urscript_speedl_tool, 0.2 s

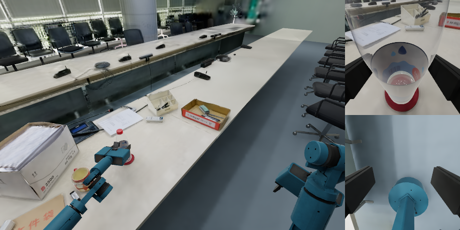R 425 593 320, 0 97 24, 71 17 -68, 72. L -276 675 649, 13 37 92, 99 0 -14, 72. Base. Camera 797, 0 58 82, 100 0 0

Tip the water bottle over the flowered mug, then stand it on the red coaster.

speedl(in_tool([0.000, 0.000, 0.000, 0.00, 0.00, 0.00]), a=5) # right
rq_move(0) # right
speedl(in_tool([0.009, -0.002, -0.057, 0.00, 0.00, 0.00]), a=5) # left
rq_move(0) # left
set_base([0.000, 0.000, 0.00])
